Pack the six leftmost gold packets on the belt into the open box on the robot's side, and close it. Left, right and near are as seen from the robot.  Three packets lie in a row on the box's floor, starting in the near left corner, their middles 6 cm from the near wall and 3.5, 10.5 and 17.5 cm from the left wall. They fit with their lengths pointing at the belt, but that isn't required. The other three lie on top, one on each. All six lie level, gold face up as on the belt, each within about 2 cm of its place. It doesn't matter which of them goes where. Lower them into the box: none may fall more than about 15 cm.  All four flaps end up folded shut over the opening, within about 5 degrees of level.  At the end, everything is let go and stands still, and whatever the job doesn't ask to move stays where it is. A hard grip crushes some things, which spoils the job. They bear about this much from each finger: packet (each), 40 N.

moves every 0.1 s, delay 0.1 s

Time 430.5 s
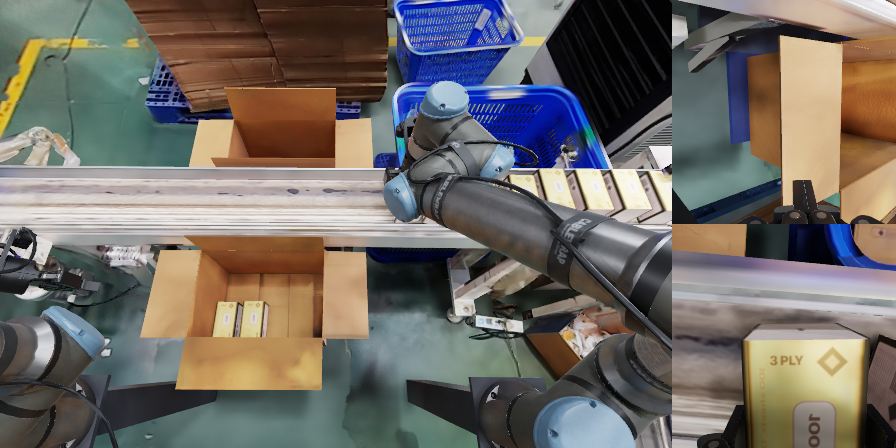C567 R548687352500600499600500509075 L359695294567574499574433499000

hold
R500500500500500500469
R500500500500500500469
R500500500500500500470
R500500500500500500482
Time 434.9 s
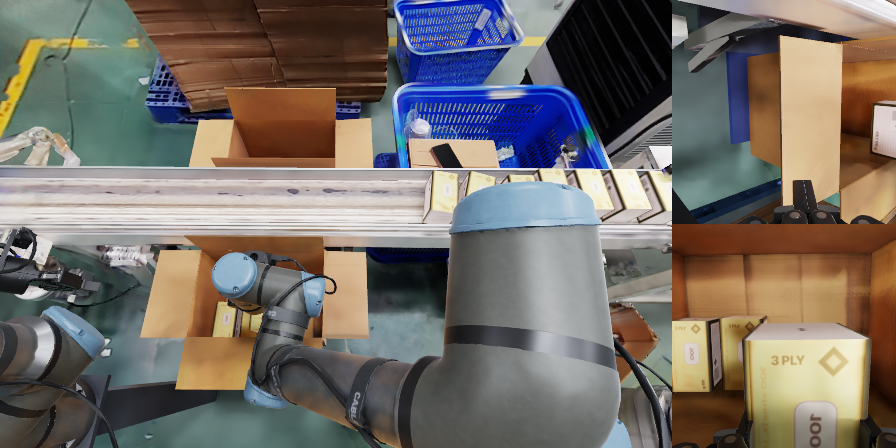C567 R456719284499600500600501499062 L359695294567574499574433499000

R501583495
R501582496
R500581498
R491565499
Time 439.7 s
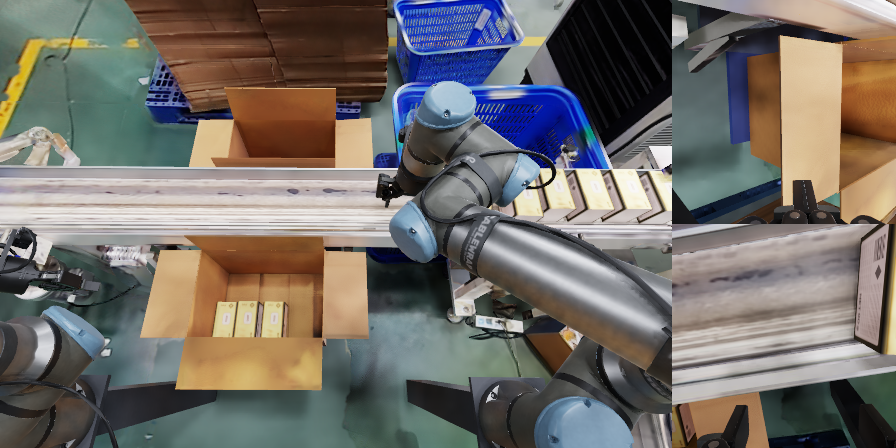C567 R543668334500600500599500484075 L359695294567574499574433499000

R557512535500502500500
R546520527
R537524523
R526523516
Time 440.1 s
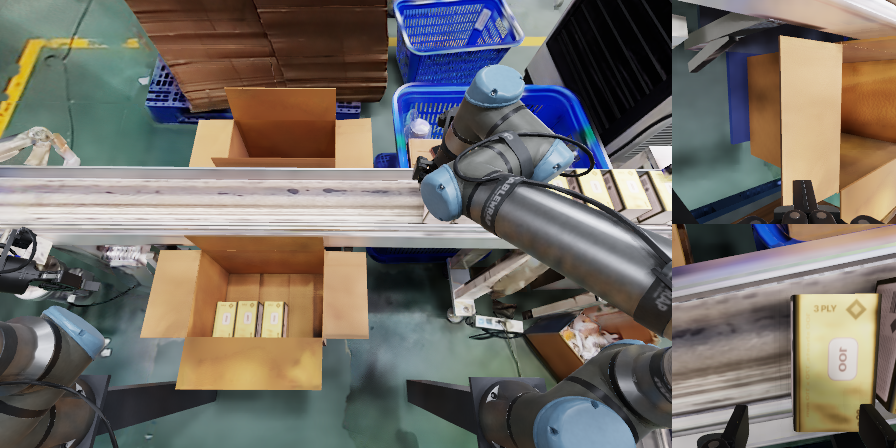C567 R563673346500600500598500482075 L359695294567574499574433499000

R521521512
R511511506
R505505502
hold
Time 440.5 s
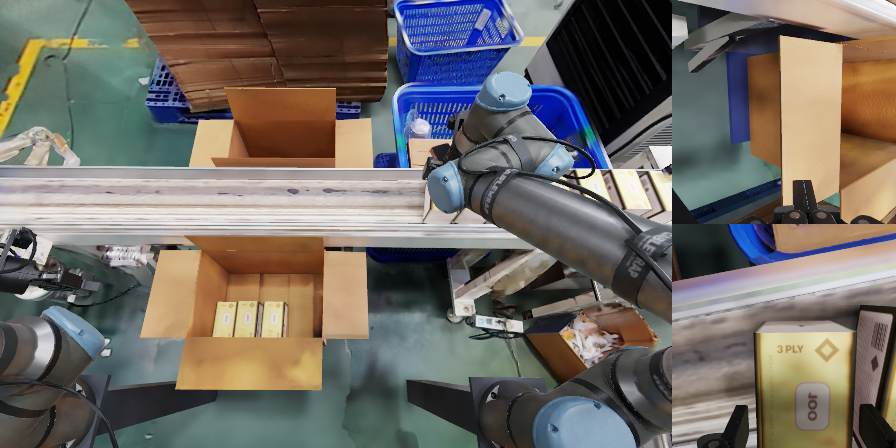C567 R570679350500600500598500482075 L359695294567574499574433499000

hold
R500504499
R501508499
R501511500
R501509500
R500506500
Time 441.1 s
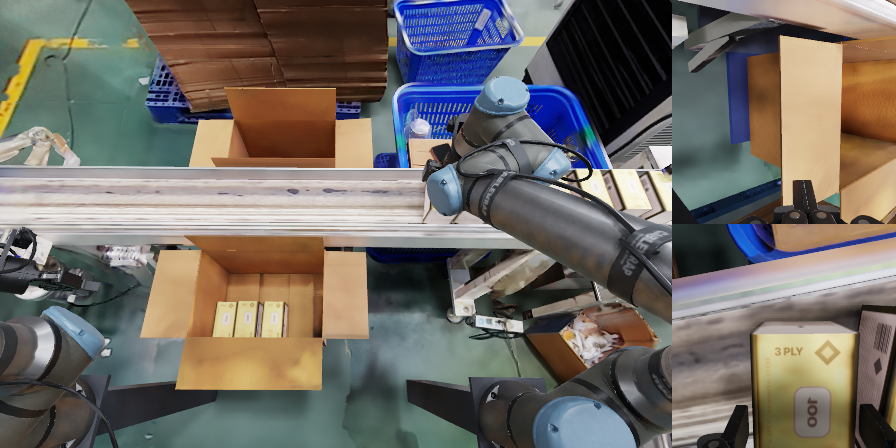C567 R570682350500600500598500482075 L359695294567574499574433499000

R500503500
R500503500
R500503500
R500504499
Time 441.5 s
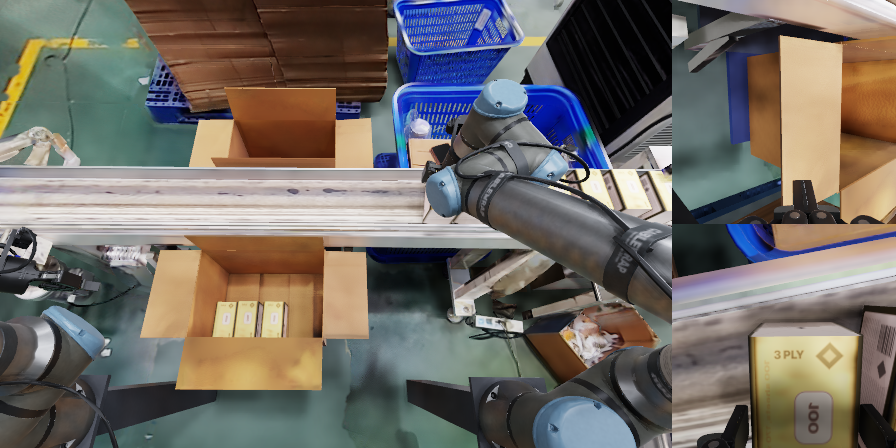C567 R570683350500600500598500482075 L359695294567574499574433499000

R500503500
R500504500
R500503500
R500506500
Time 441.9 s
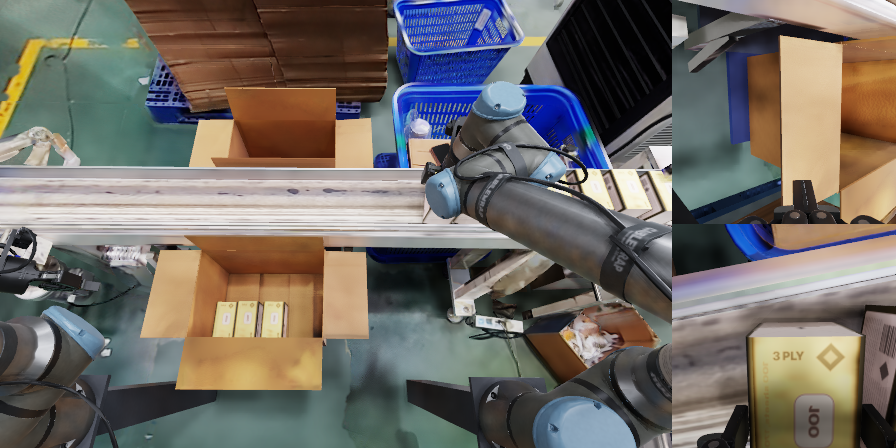C567 R570684350500600500598500482075 L359695294567574499574433499000

R500509499
R500507500
R500503500
hold
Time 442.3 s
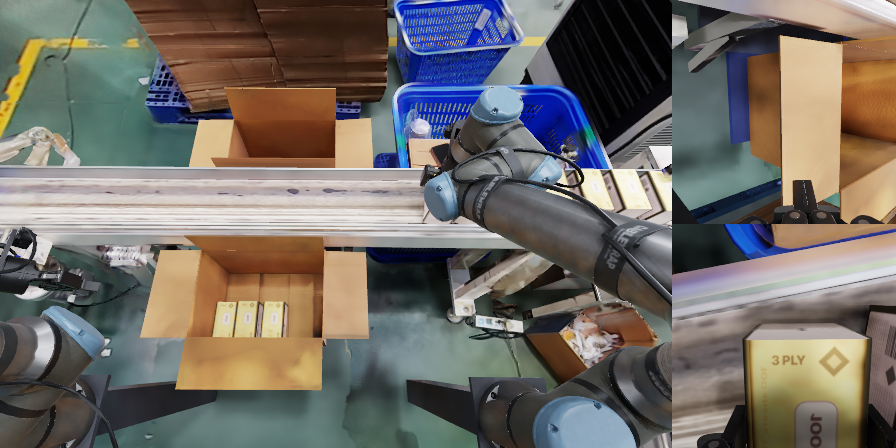C567 R570687350500600500598500482075 L359695294567574499574433499000

hold
R500500500500500501469
R500500500500500501469
R500500500500500501470
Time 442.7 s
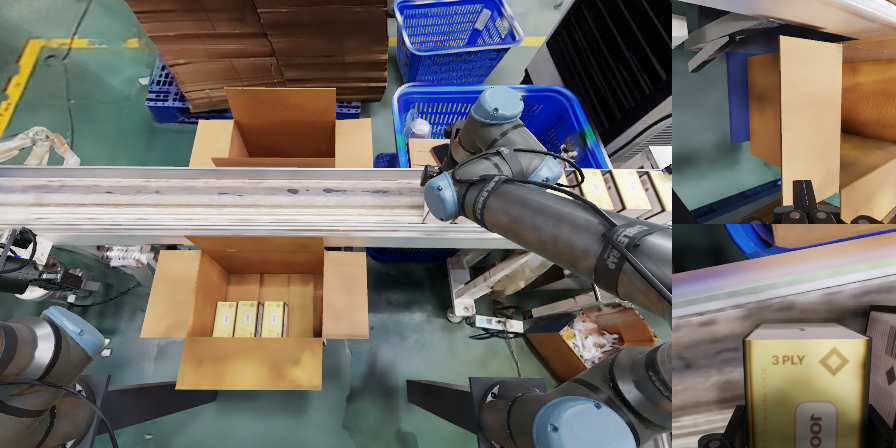C567 R570687350500600500598500482068 L359695294567574499574433499000

R500501500500500500482
R500489500500500500482
R500477500500500500482
R499453500
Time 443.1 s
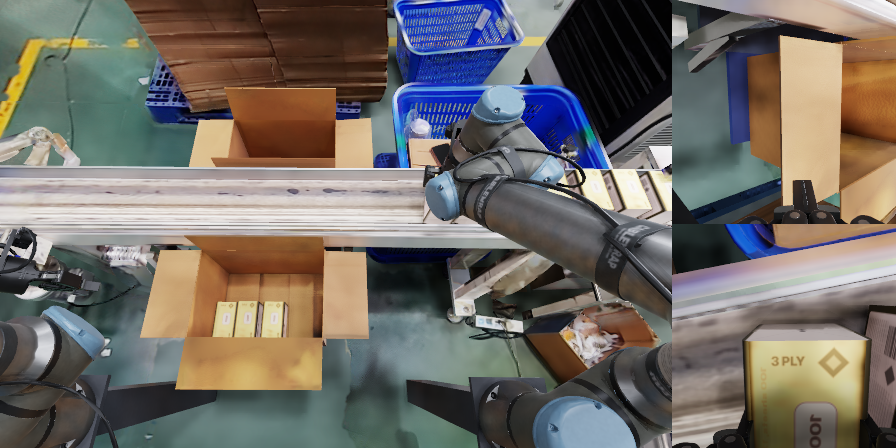C567 R571685349500600499598500482062 L359695294567574499574433499000

R499439501
R483434493
R468439486500499500490
R445464474500498500490
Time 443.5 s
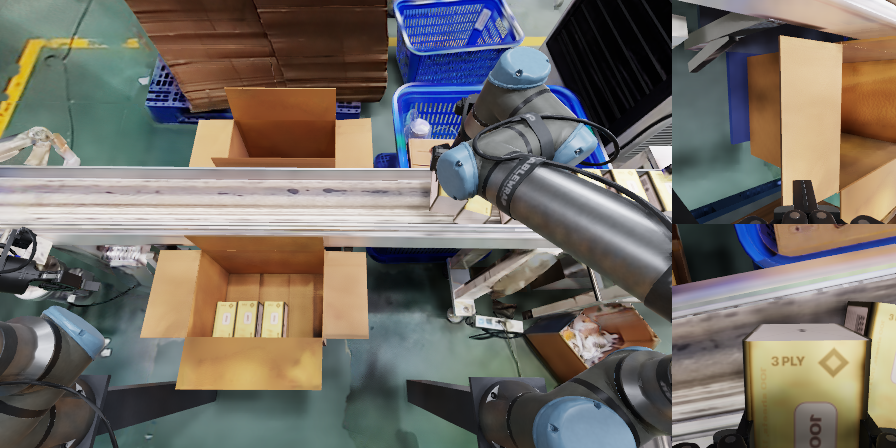C567 R568665348500600499598500482062 L359695294567574499574433499000

R435484470500497500490
R427501464
R427500465500497500490
R427501465
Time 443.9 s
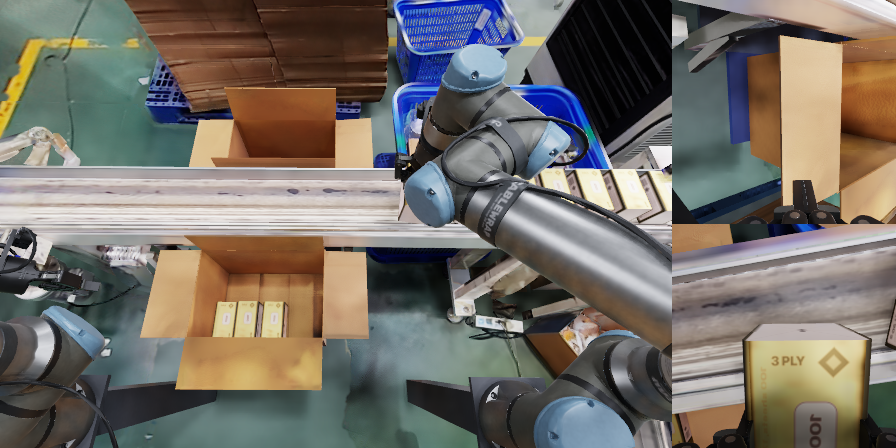C567 R544659338500600499599500485062 L359695294567574499574433499000

R426501465501497501490
R426502465501498501490
R426502465500497501490
R427502466
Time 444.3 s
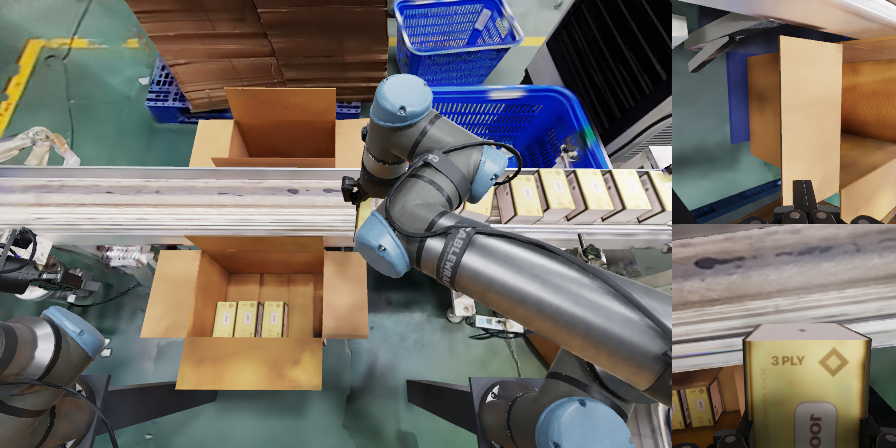C567 R518660325499600500599501488062 L359695294567574499574433499000

R426502465500497500490
R427502465
R426502465500497500490
R427504465500497500490
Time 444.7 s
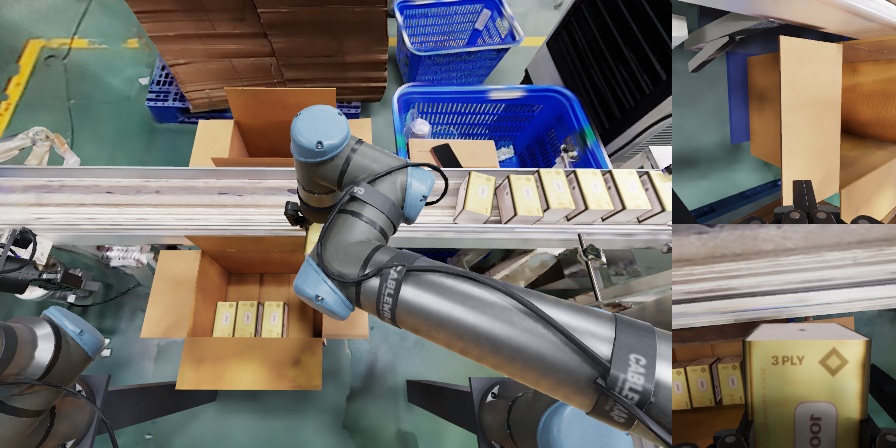C567 R491661313500600500600500491062 L359695294567574499574433499000

R427506465500497500490
R428513465500497500490
R429518466
R431526466500497500490
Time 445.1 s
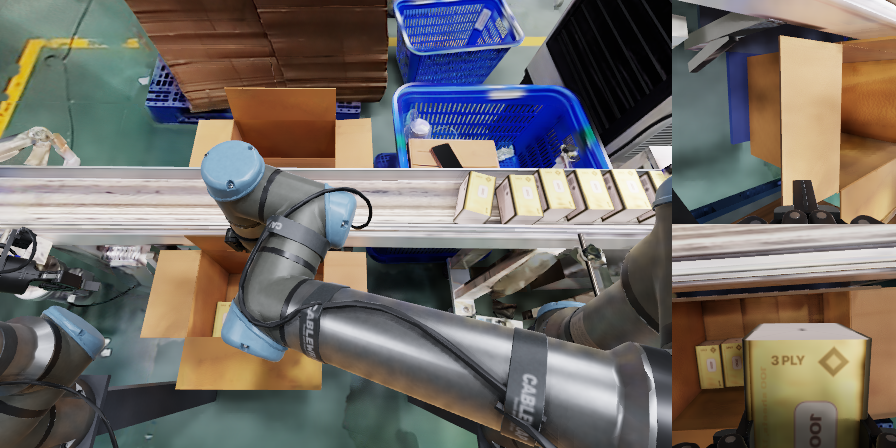C567 R465664301500600499600500494062 L359695294567574499574433499000

R432529467
R438529470500497501490
R443527473
R458520479
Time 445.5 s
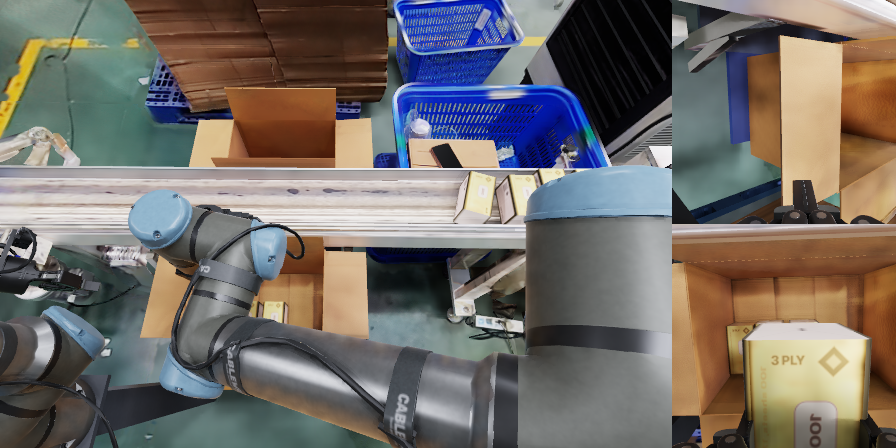C567 R441675290499600499600501497062 L359695294567574499574433499000

R468514484
R485506492
R493502497
hold
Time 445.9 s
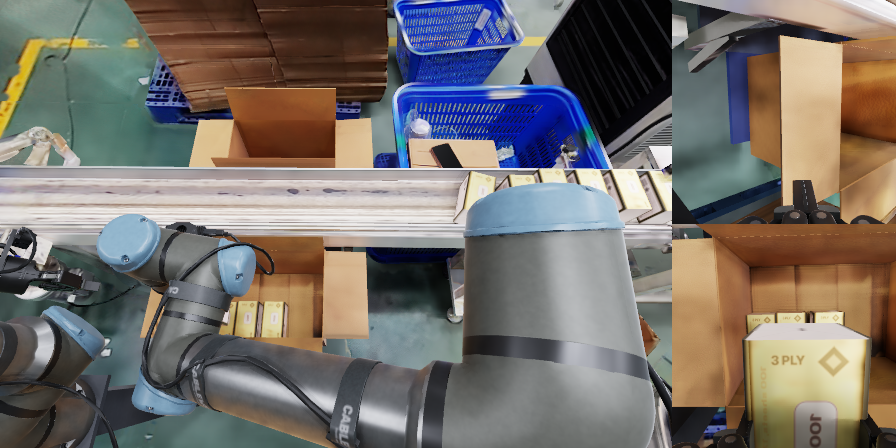C567 R431679285499600499600501498062 L359695294567574499574433499000

hold
R499510500500499500490
R498521500
R497543499
R496556499
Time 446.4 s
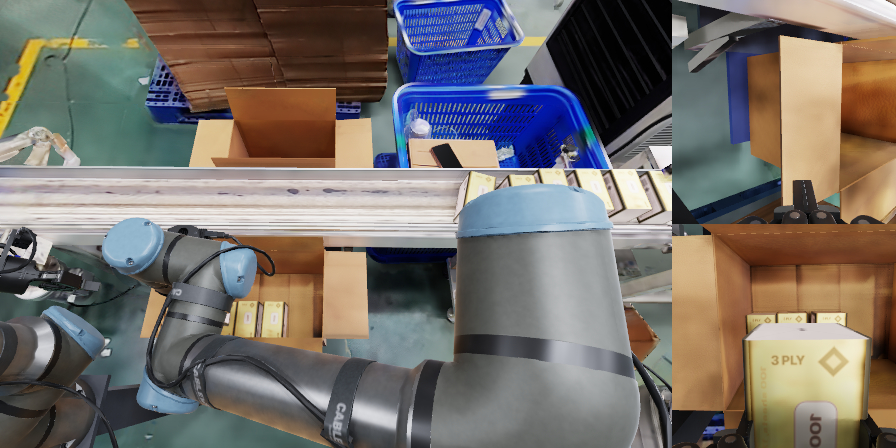C567 R430684286499600499600501499062 L359695294567574499574433499000

R495570498500499499490
R494574497
R493578495
R493578494
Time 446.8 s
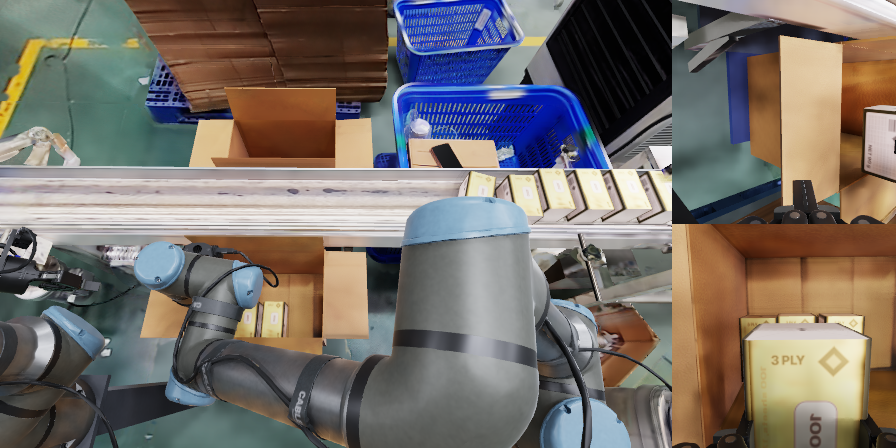C567 R428709285500600499600500499062 L359695294567574499574433499000

R494576494
R494573495
R496561496
R497551497
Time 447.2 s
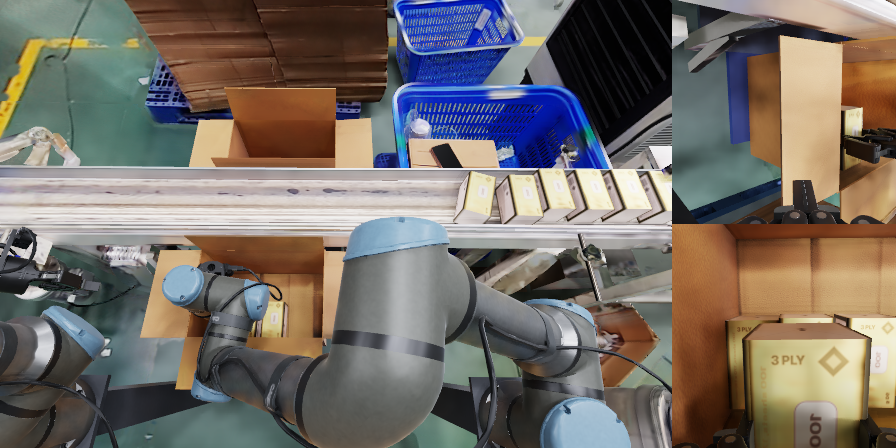C567 R426736283500600499600500499062 L359695294567574499574433499000

R499537499
R499530499
R499516500
R499507500
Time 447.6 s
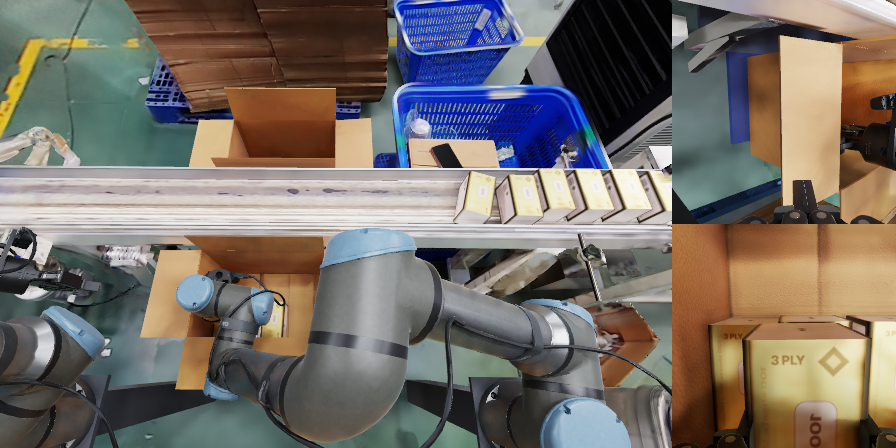C567 R426749283500600499600500499062 L359695294567574499574433499000

hold
hold
hold
R499500500501500500514
R499500499501500500513
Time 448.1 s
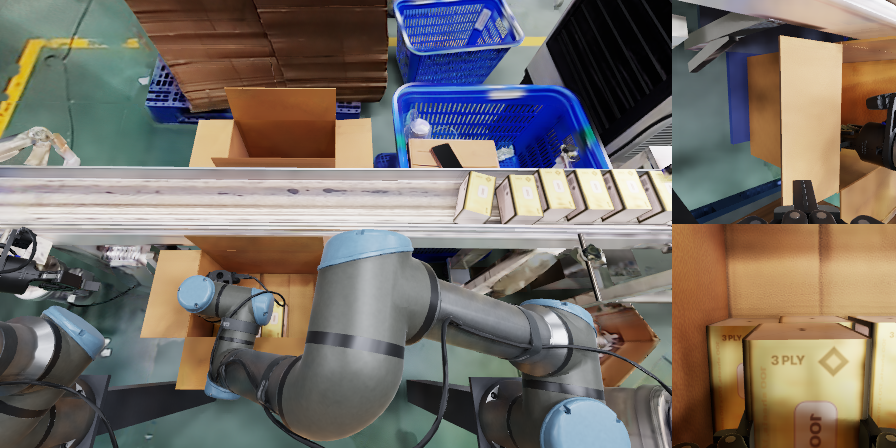C567 R426750283500600499600500499062 L359695294567574499574433499000

R499500499500500500513
R500500499500500500507
R500488500
R501477501
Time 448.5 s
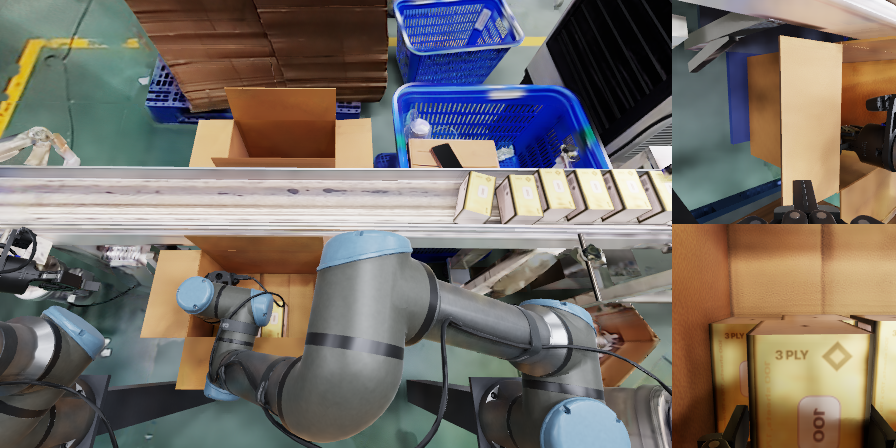C567 R426750283500600500600500499075 L359695294567574499574433499000

R507455500
R512443501
R533438503
R549443505
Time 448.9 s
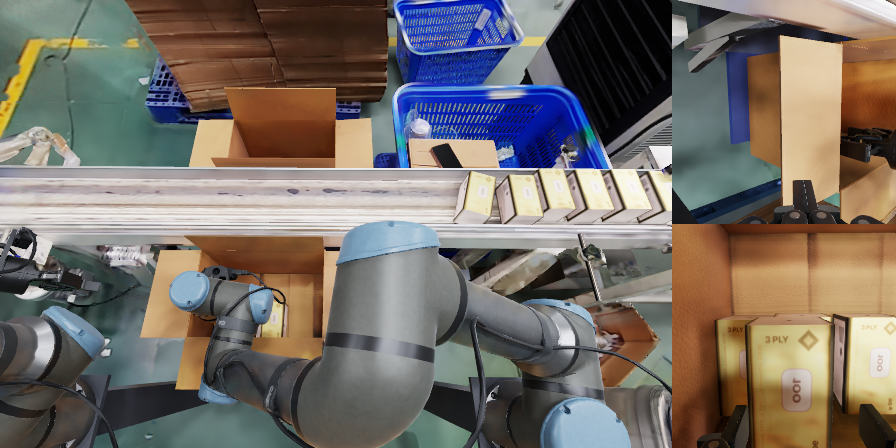C567 R429735283500600500600500499075 L359695294567574499574433499000

R563448507
R562448509
R562450513500502501500
R562450516
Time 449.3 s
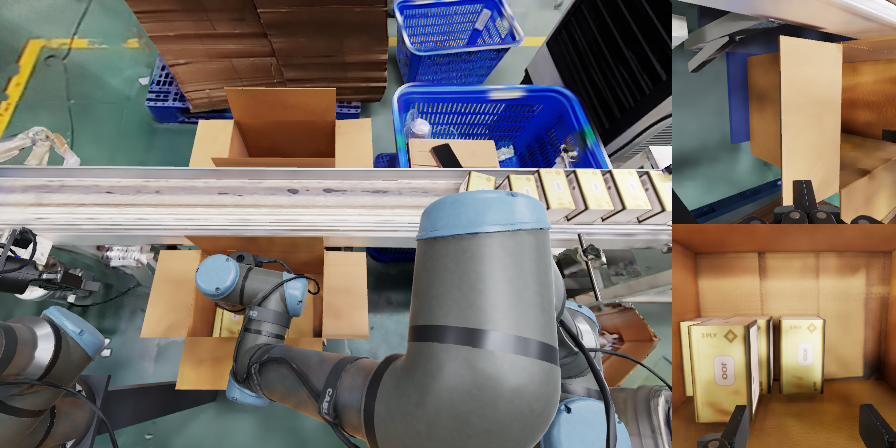C567 R451716285500600500600500499075 L359695294567574499574433499000

R563453521500503500500
R563454524500503500500
R563456527500505500500
R562456529500505500500
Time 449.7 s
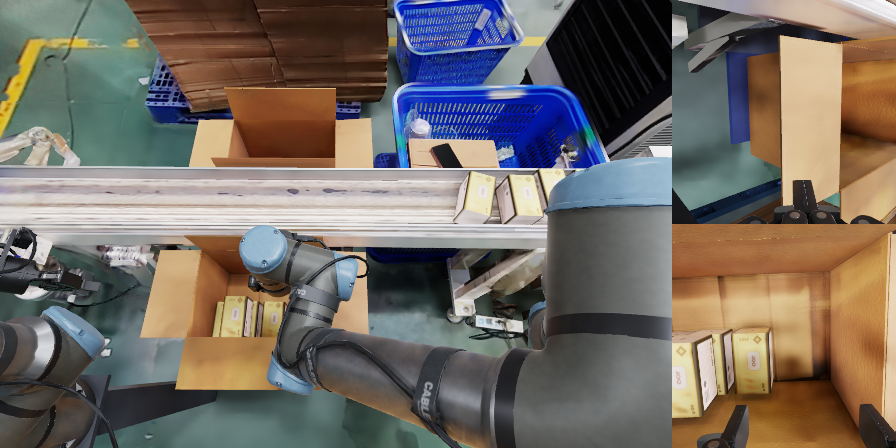C567 R473700292500600500600500495075 L359695294567574499574433499000

R562457530500505500500
R562457530500505500500
R562458530500505500500
R562458530500505500500
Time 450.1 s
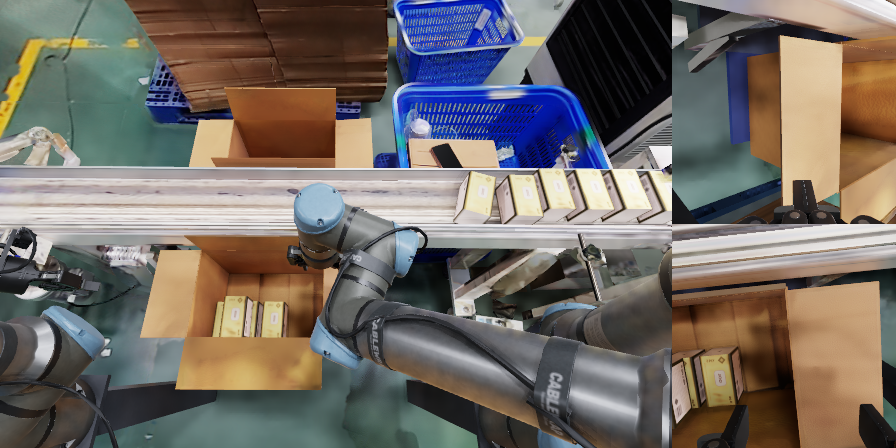C567 R493686301500600500599500490075 L359695294567574499574433499000

R564463531500504500500
R567466531500505501500
R570476533500505500500
R571482534500505500500
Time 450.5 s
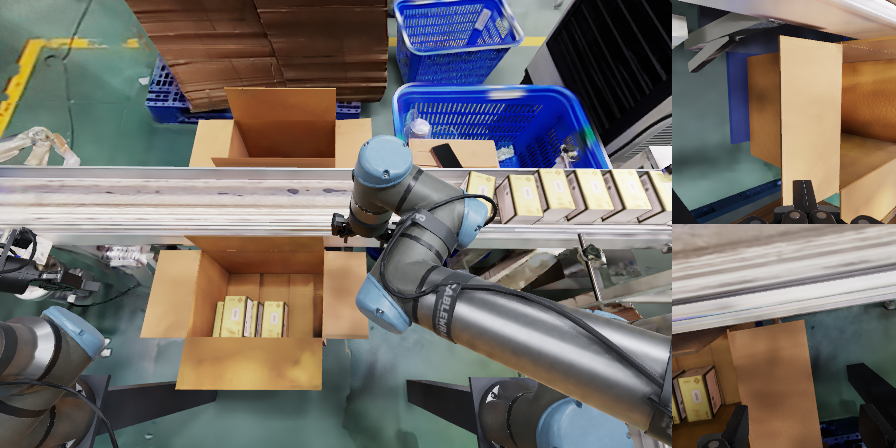C567 R520671314500600500599500483075 L359695294567574499574433499000

R572492535500504500500
R573496534500505500500
R573500534500505500500
R573499534500505500500
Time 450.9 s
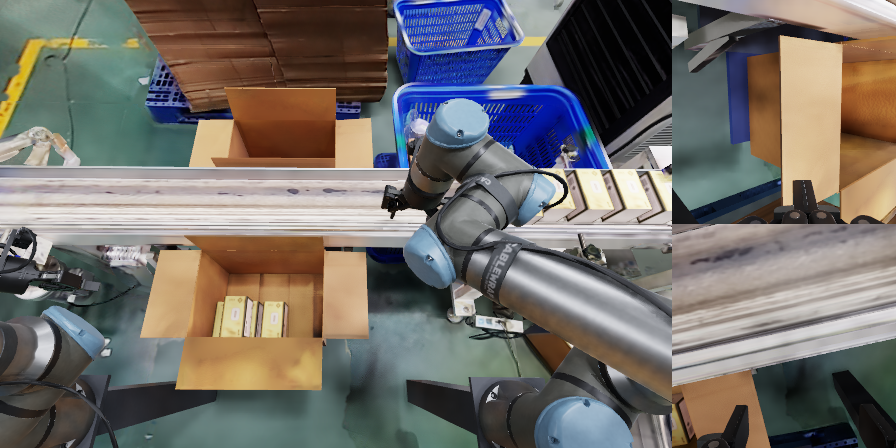C567 R546668326500600500597500477075 L359695294567574499574433499000

R572500535500504500500
R572501535500505500500
R564508532500504500500
R558514528500503500500
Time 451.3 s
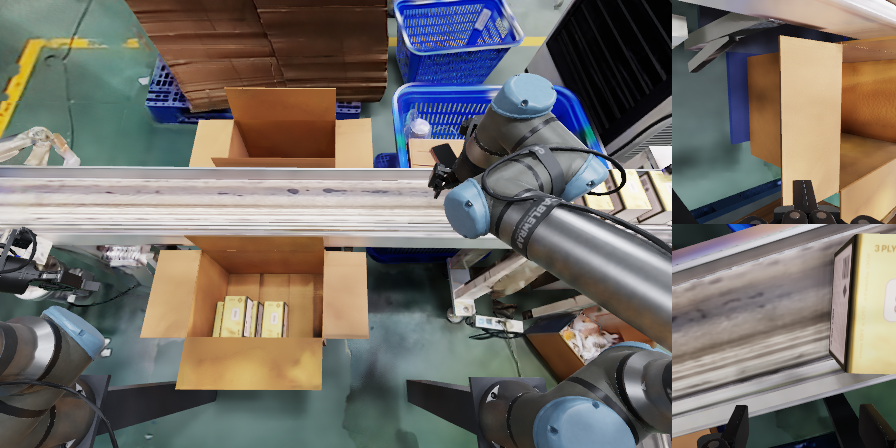C567 R572669338500600500596500472075 L359695294567574499574433499000

R545521522
R539523519
R528522514
R523518511
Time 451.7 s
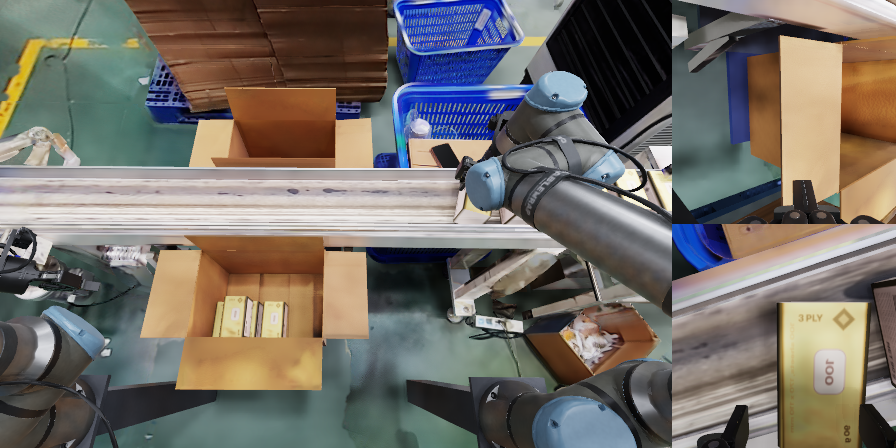C567 R589676346500600500595500470075 L359695294567574499574433499000

R512510506
R505504503
hold
hold
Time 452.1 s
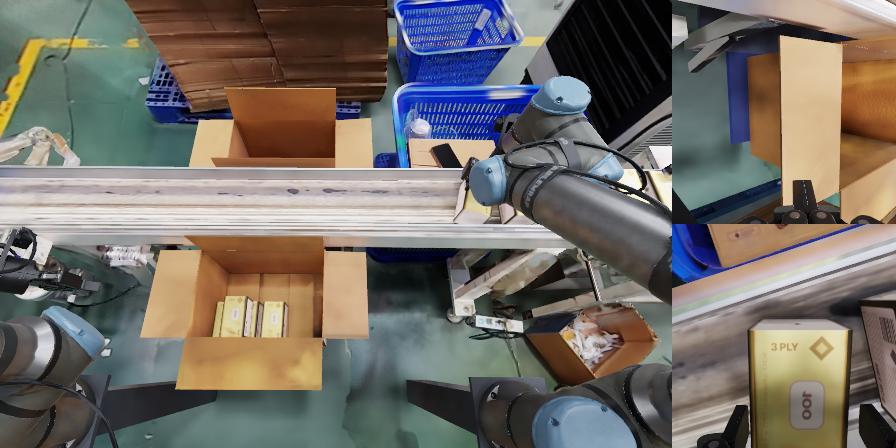C567 R593680348500600500595500470075 L359695294567574499574433499000

hold
R499503501
R498507501501501500500
R498509500
R499508499
R500505499
R500504499
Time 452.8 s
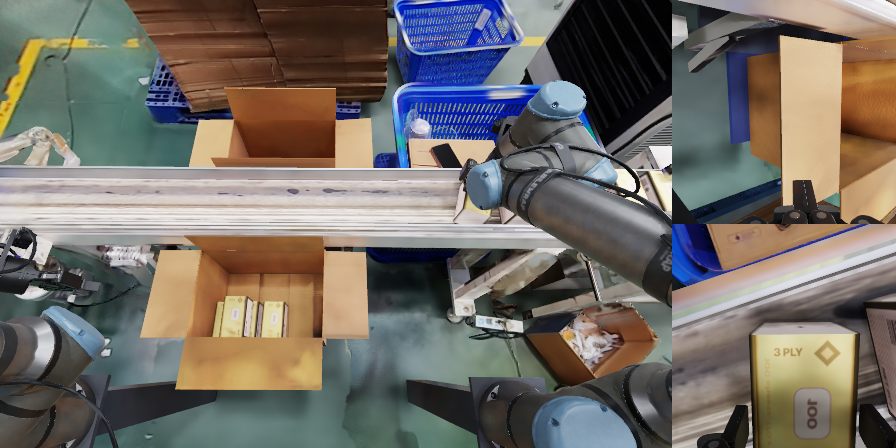C567 R593682348500600501595500469075 L359695294567574499574433499000

R500503499
R500504499
R500504499
R500504499
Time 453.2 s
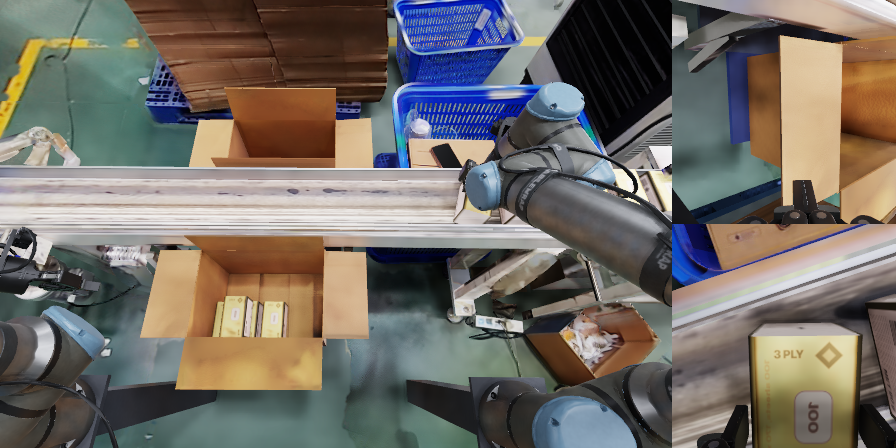C567 R593683348500600501595500469075 L359695294567574499574433499000

R500504499
R500507499
R500510499
R500508499
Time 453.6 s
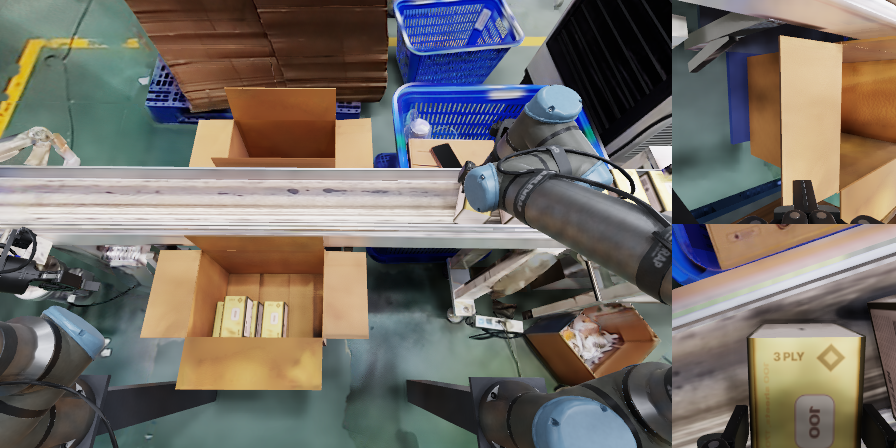C567 R593685349500600501595500469075 L359695294567574499574433499000

R500504499
hold
hold
R500500499499500500469
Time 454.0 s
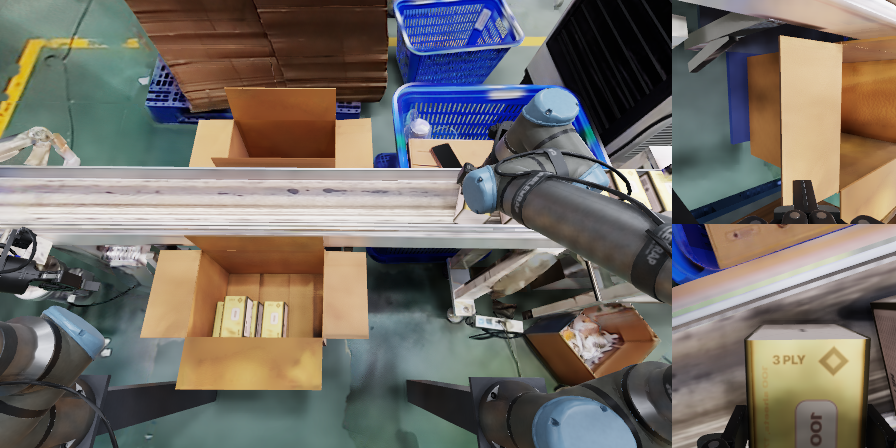C567 R593686348500600501595500469075 L359695294567574499574433499000

R500500499500500500469
R500500499500500501470
R500500500500500501482
R500488500500500500482
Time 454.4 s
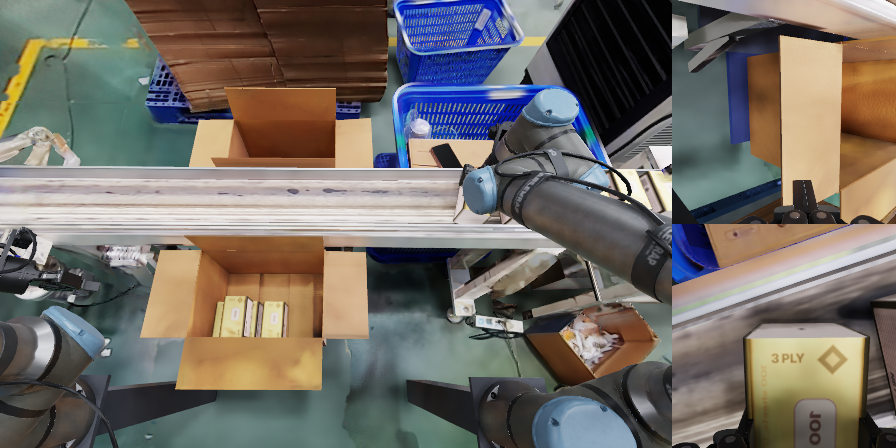C567 R593686348500600501595501469062 L359695294567574499574433499000

R500476500500500500482
R500451501
R499437501
R483433493
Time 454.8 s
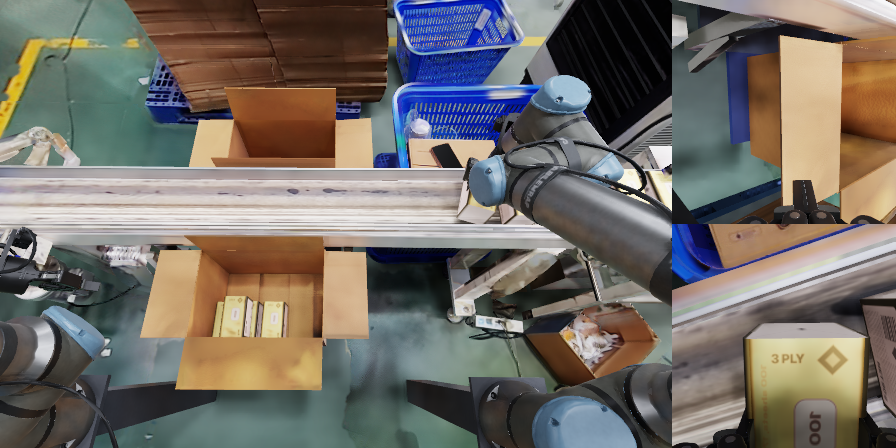C567 R592676348500600500595500469062 L359695294567574499574433499000

R465442484500498500490
R441466474500497500490
R431486470500496500490
R425501466500496500490
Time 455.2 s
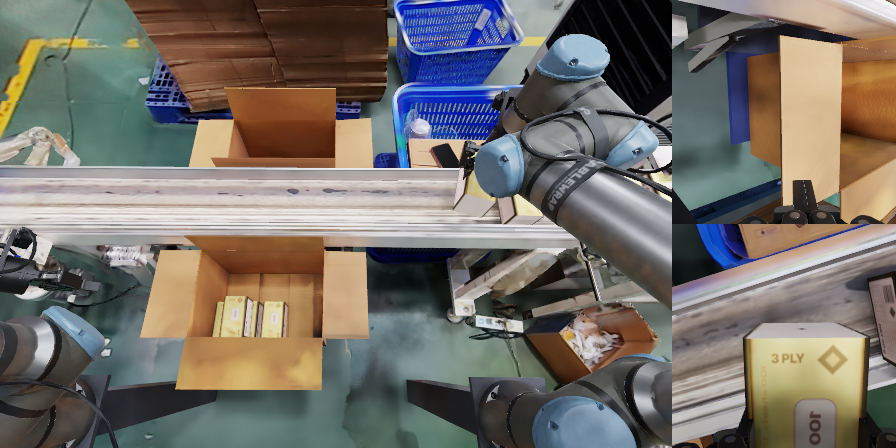C567 R578658342500600500596500471062 L359695294567574499574433499000

R425501466500495500490
R425501466500495501490
R425502466500496501490
R425502466501496501490
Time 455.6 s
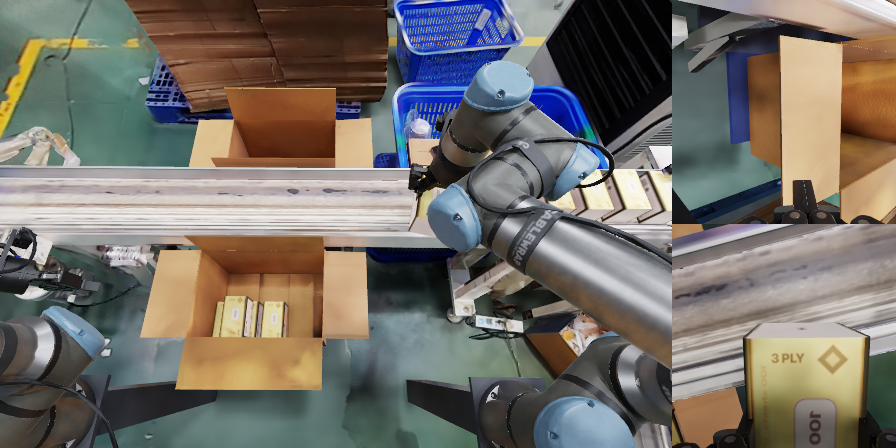C567 R551659330500600500597500477062 L359695294567574499574433499000

R425501466501496500490
R425502466500495500490
R424502466500496500490
R424502466500496500490
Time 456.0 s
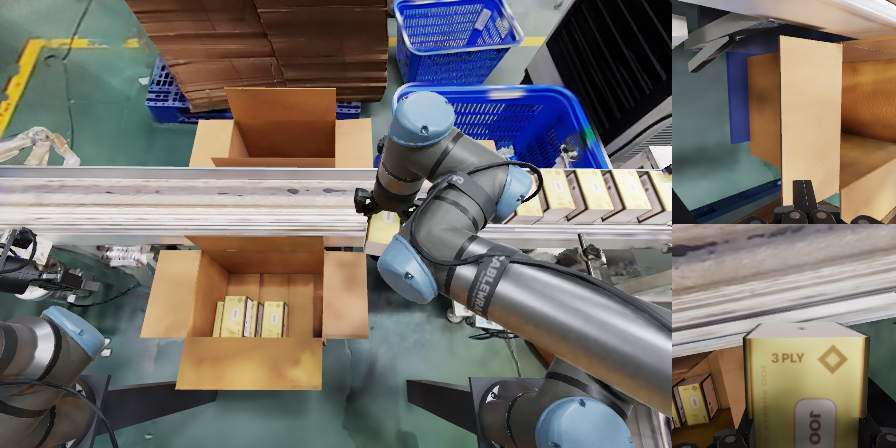C567 R523660318499600500598501482062 L359695294567574499574433499000

R424502467500496500490
R425504467500495500490
R425506466500495500490
R426513466500496500490
